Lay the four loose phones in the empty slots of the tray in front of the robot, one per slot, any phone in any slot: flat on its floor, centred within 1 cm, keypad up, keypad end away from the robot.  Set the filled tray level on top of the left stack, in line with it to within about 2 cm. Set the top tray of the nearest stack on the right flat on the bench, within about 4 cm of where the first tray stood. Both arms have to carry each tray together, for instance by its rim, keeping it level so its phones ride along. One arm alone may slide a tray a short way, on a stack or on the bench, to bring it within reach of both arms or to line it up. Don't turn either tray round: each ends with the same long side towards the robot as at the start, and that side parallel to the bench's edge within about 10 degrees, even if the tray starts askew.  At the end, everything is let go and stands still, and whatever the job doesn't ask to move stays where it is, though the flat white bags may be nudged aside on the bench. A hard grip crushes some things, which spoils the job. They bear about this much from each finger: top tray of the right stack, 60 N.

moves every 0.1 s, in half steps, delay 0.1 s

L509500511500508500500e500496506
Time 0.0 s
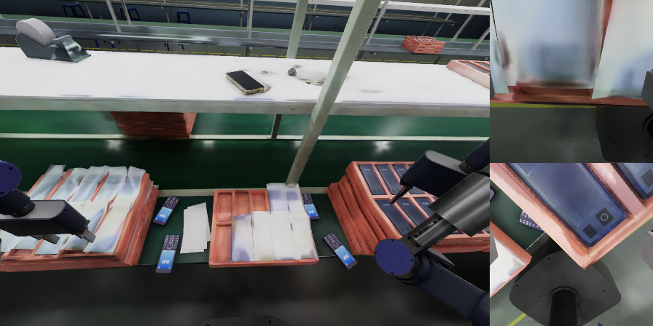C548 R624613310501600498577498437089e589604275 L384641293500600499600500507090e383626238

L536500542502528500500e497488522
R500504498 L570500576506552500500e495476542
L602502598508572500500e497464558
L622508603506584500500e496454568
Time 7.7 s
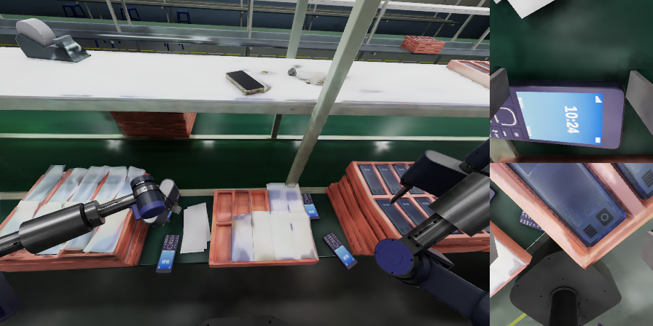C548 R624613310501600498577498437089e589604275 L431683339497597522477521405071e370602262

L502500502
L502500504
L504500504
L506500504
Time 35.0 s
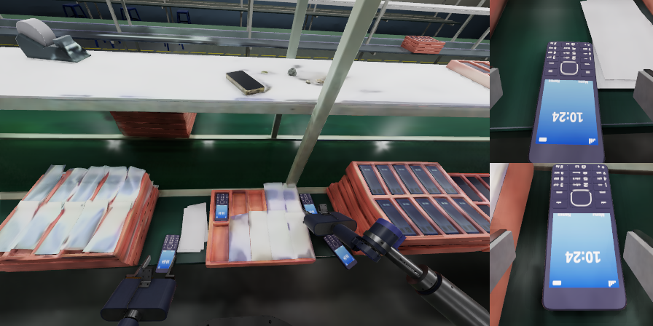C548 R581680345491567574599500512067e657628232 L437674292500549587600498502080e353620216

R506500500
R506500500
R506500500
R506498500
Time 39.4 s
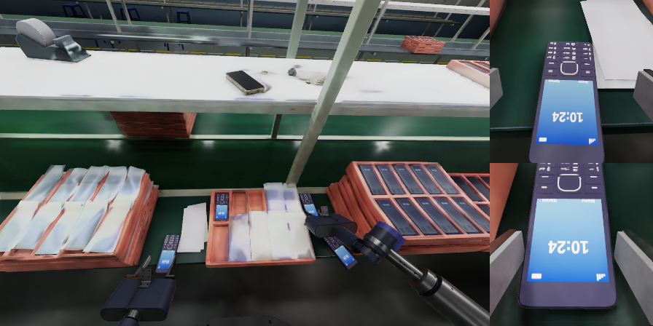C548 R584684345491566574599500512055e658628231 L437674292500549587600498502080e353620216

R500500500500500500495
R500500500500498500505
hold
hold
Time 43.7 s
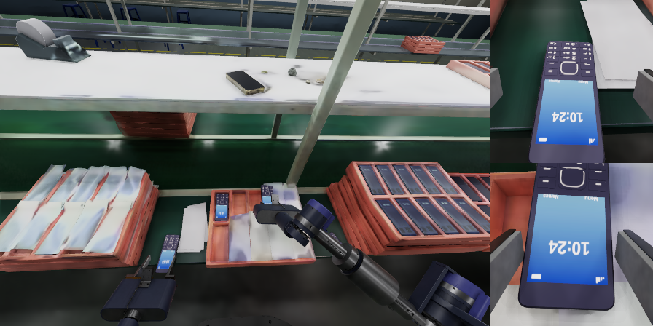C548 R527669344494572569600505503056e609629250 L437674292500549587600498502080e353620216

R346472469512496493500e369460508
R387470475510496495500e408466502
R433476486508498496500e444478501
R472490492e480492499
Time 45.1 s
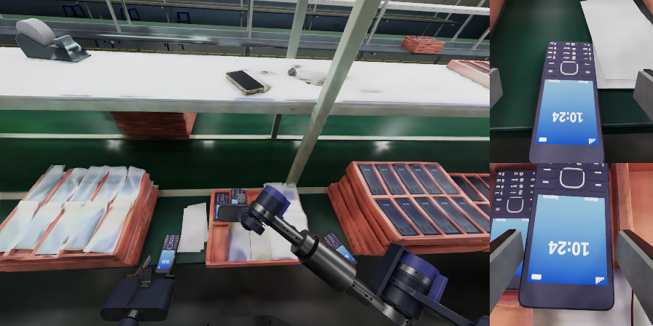C548 R501666338488582556599510506056e586620257 L437674292500549587600498502080e353620216

R512502505482500507500
R504508502e511496513
R502516500e512502505
R500516500
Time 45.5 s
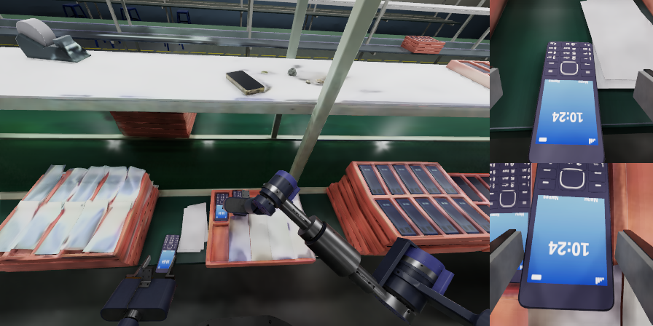C548 R502666339484587547599515505056e588619260 L437674292500549587600498502080e353620216

R502514500
R500512500
R500512500
R500510500
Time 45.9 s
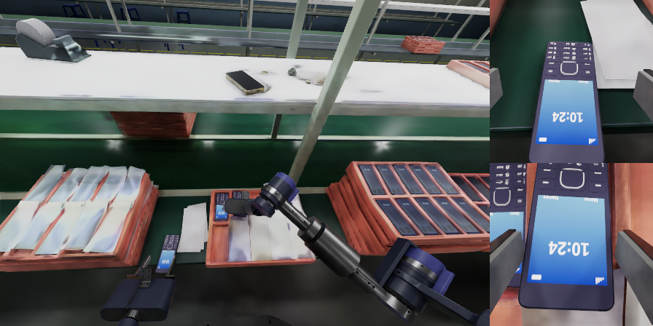C548 R502669339484587547599516505056e589619260 L437674292500549587600498502080e353620216

R500508500
R500508500
R500508500
R500506500
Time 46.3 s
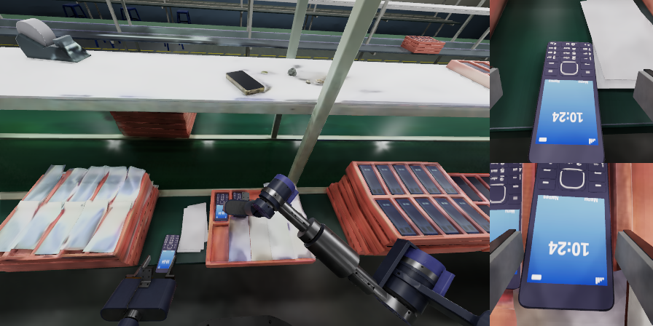C548 R502671339484587547599516505056e589620259 L437674292500549587600498502080e353620216

R500506500
R500506500
R500502502
R500500504
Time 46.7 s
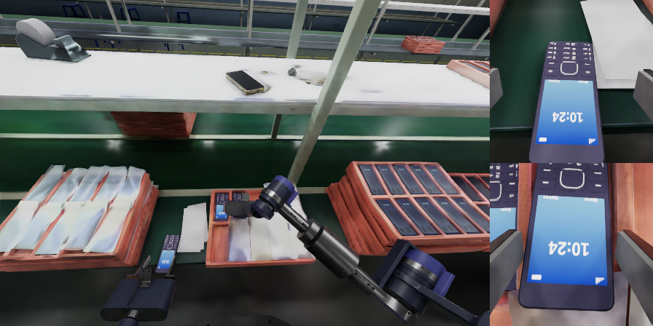C548 R503672339484587547599516505056e589620259 L437674292500549587600498502080e353620216

R500500504
R500500506
R500500504
R500500504
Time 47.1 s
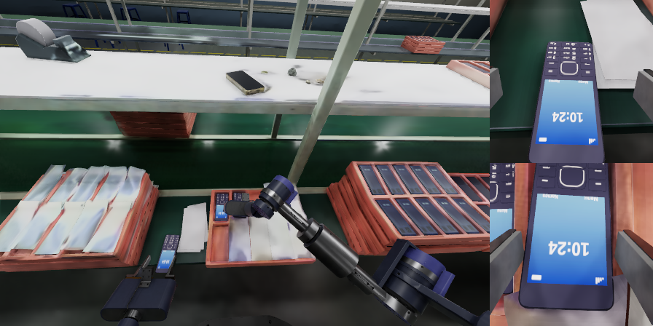C548 R503673340484587547599515505056e589620259 L437674292500549587600498502080e353620216

R500500504
R498500506
R498500506
R498500506
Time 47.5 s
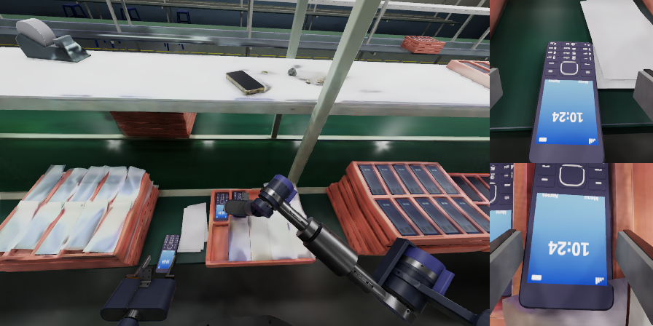C548 R503673340484587547599515505056e589619260 L437674292500549587600498502080e353620216

R500500504
hold
hold
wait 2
R500500502502500500514
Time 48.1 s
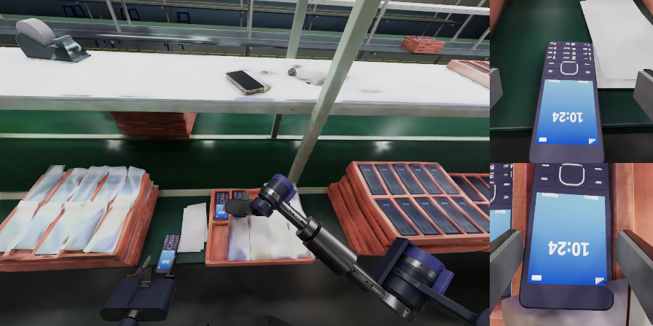C548 R503673341484587547599515505056e589619260 L437674292500549587600498502080e353620216

R500500502502500500512
hold
hold
hold
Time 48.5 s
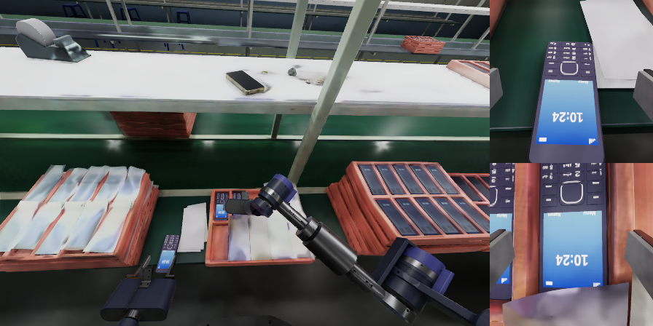C548 R503673341484587547599515505068e589619260 L437674292500549587600498502080e353620216

hold
R500488500500500500511
R500476500500500500511
R500472500
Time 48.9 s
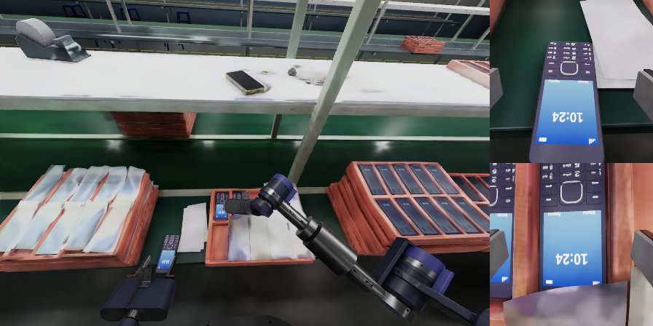C548 R503672341484587547599515505078e589619260 L437674292500549587600498502080e353620216

R500472500
R500472500
R500472500
R500472502
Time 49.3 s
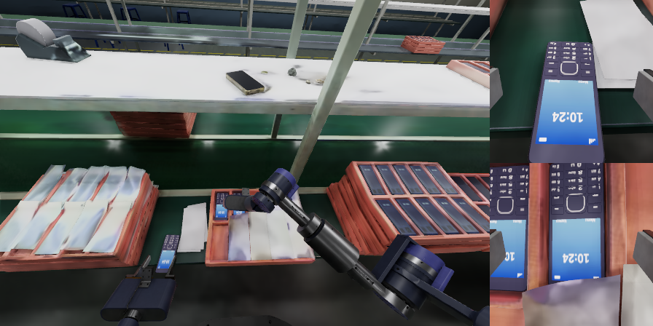C548 R503667341484587548599515505079e588618261 L437674292500549587600498502080e353620216

R500478502
R500490500
hold
hold
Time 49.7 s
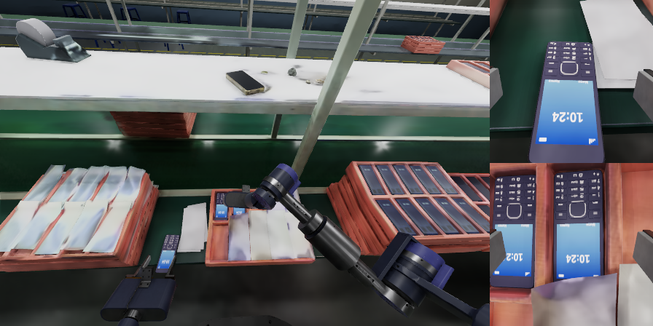C548 R502662341484586548599515505079e588617262 L437674292500549587600498502080e353620216

hold
R504500502e504500502
R514502503500494498500e512502503
R526504506500488494500e526506506
R540504508502486492500e538508508
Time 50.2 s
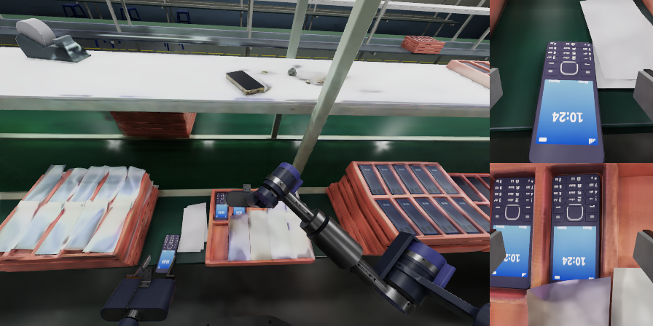C548 R504662342484586547599514508079e590617263 L437674292500549587600498502080e353620216

R552506509505480490500e550510507
R564508508505474486500e562512508
R574508504505470482500e570510508
R582510501505468480500e580508509
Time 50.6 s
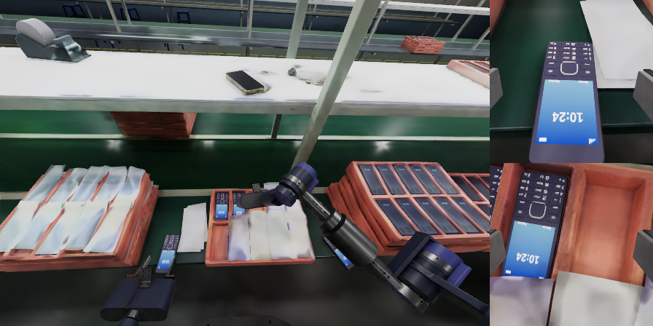C548 R514663344483586547597507523079e599619265 L437674292500549587600498502080e353620216

R590510497505464480500e590508505
R595512490503458478500e596506502
R599512482504456474500e598500500
R602512472504454474500e605496494
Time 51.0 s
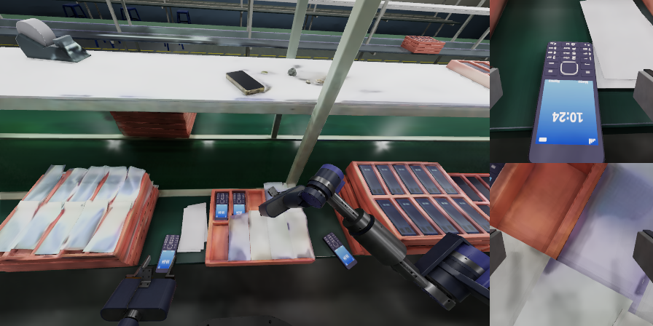C548 R535665342483588545583488554079e620621266 L437674292500549587600498502080e353620216

R604512464504452474500e609492490
R607512456504448472500e611488487
R607512450502448470500e607482482
R606512440500448470500e605476480
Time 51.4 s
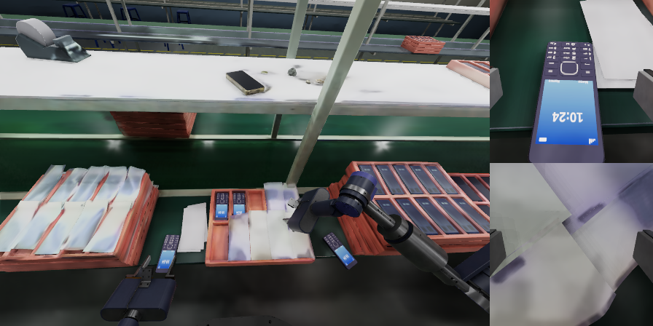C548 R553667335484589542557473578079e640619264 L437674292500549587600498502080e353620216

R602512434498446472500e601472478
R596510430496448472500e596468476
R593508427496450474500e588466475
R589506425495452476500e586462471
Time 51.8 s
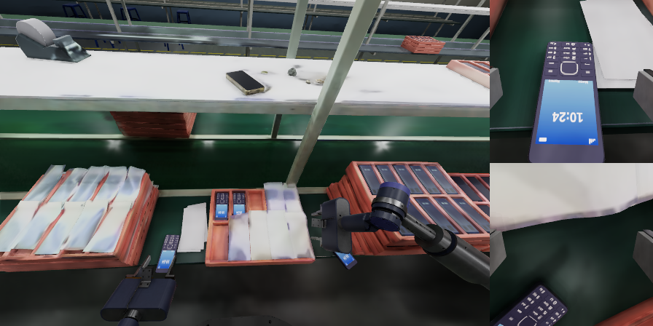C548 R577669319489593534508466594079e663613259 L437674292500549587600498502080e353620216

R583506425493456478500e576462472
R574504430493458480500e566464474
R564502436493464484500e555466477
R555502443493470486500e547470481
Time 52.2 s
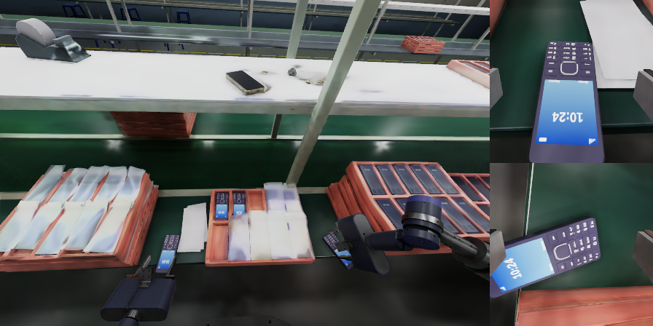C548 R593670303493596527471472592079e678606254 L437674292500549587600498502080e353620216

R543500454495476488500e535476484
R532500466494482492500e525482487
R519500481496490496500e517488491
R508500494e506496496
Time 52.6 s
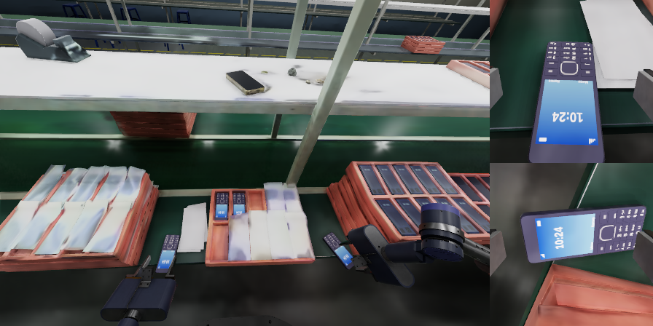C548 R601670295497597522455479587079e685601250 L437674292500549587600498502080e353620216

hold
hold
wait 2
R500512498500500500495
R502520496500500500495
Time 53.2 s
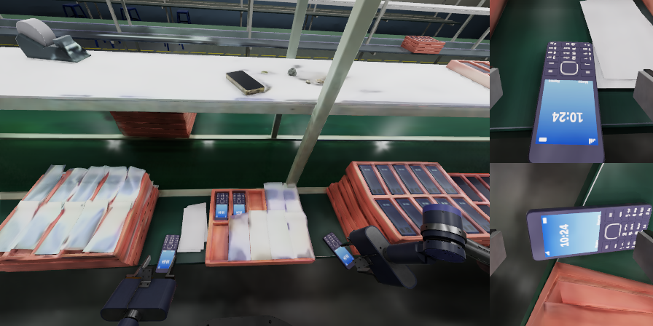C548 R602670294497598522454479586078e686601250 L437674292500549587600498502080e353620216

R502522496500500500493
R502520496500500500494
R502518496
R502518498e497514482
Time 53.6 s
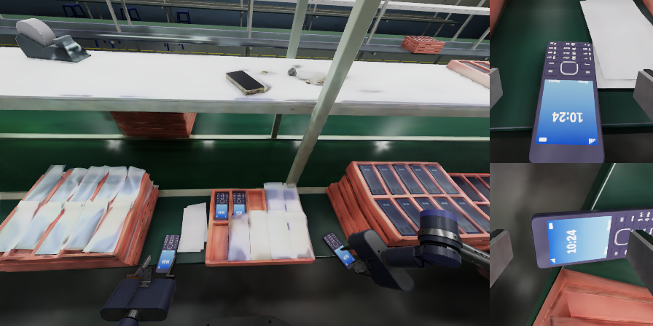C548 R602674293497598522454479586070e687601248 L437674292500549587600498502080e353620216

R500516498e495516482
R500514496
R500512498
R502510498
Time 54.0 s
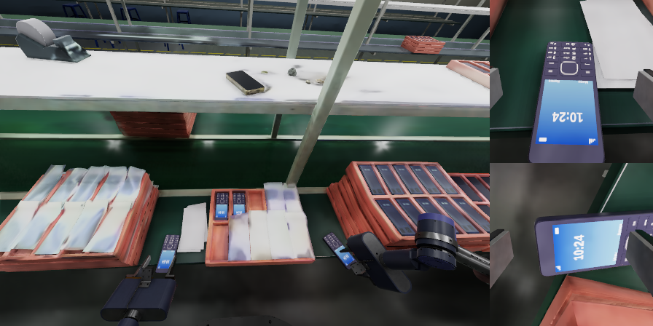C548 R603678293497598522454479586070e686603245 L437674292500549587600498502080e353620216

R502510498
R502510498
R500506500e497510488
R500506500e495512486
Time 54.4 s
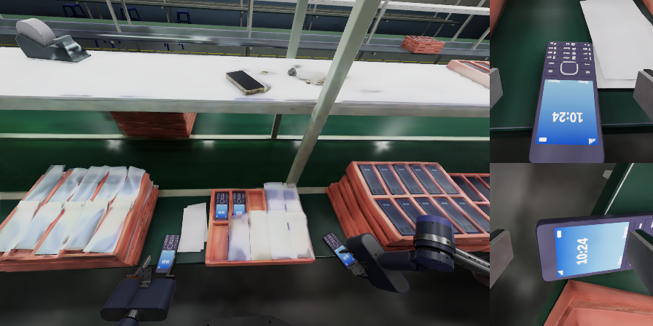C548 R603680292497598522454479586070e686603245 L437674292500549587600498502080e353620216

R498506500
R500506500
R500506502
R498504500
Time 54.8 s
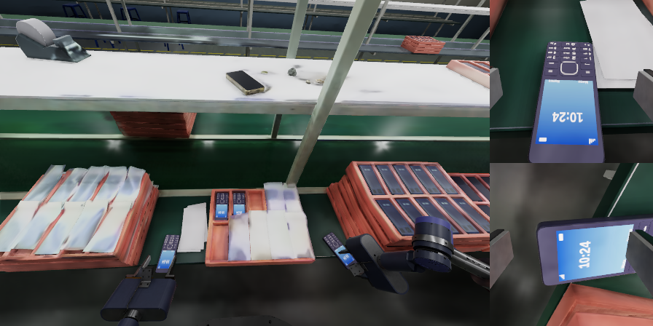C548 R603681292497598522454479586070e686605243 L437674292500549587600498502080e353620216

R498504500
R500506502
R500506502e495510488
R500504500e495512486
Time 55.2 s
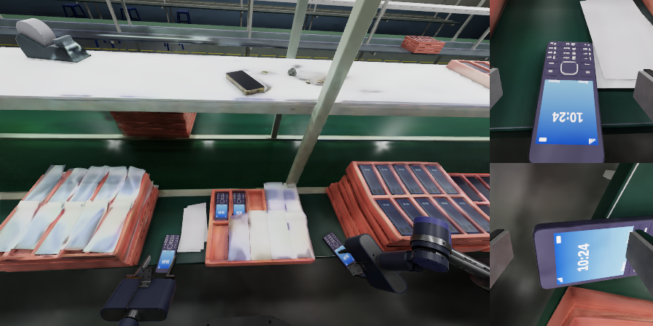C548 R603682293497598522454479586070e685605243 L437674292500549587600498502080e353620216

R500504500
R500504500
R500506500
R498506502
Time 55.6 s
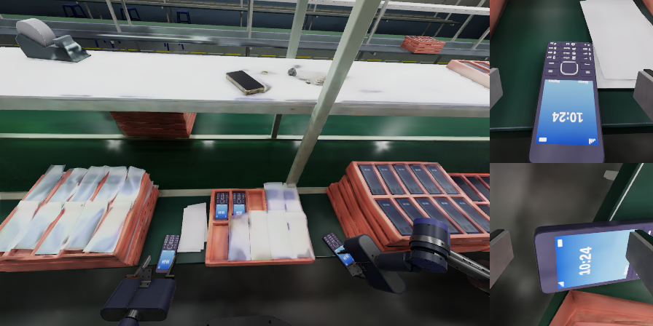C548 R603683293497598522454479586070e685607241 L437674292500549587600498502080e353620216

R498504502
hold
Re497506490
Re497506490
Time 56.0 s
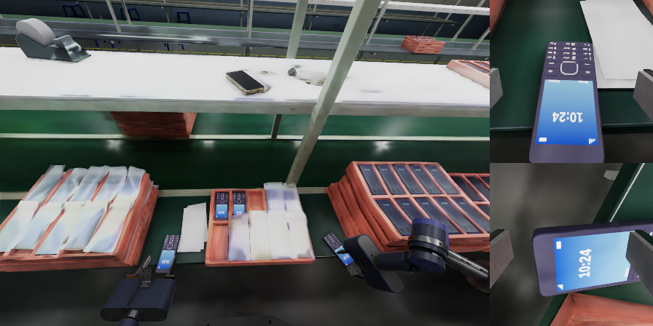C548 R603683293497598522454479586070e684607241 L437674292500549587600498502080e353620216

hold
hold
hold
R498500506
R493500512
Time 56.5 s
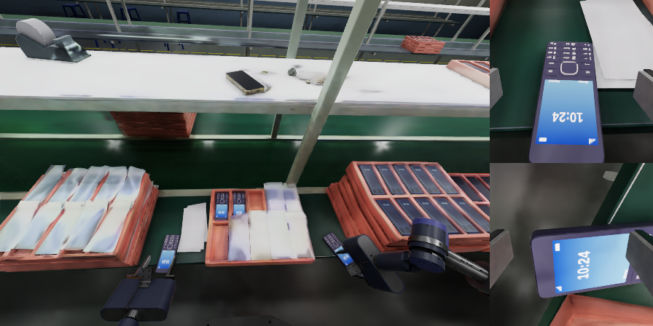C548 R602684293497598522453479586070e684608240 L437674292500549587600498502080e353620216

R487500513
R485500513
R485500511
R487498509
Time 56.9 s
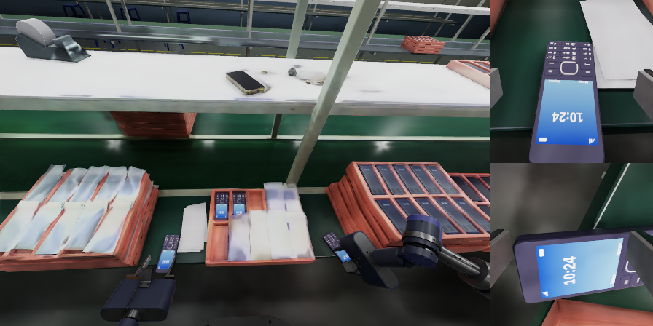C548 R600684295497598522454479586070e682609242 L437674292500549587600498502080e353620216

R488498507
R490500507e484514497
R490500507e486514495
R492500506
